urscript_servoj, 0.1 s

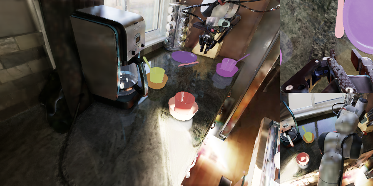R joints -28 38 -17 -82 15 120 66, 554 -468 84, 4 2 -100, 90 -43 3, 34. Camera 263 537 442, 51 -61 -61, -75 -66 2
servoj([-0.4819, 0.6672, -0.3038, -1.4296, 0.2683, 2.0919, 1.1540])
rq_move(157)

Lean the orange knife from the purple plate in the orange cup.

servoj([-0.4785, 0.7133, -0.3118, -1.3763, 0.2349, 2.0702, 1.1968])
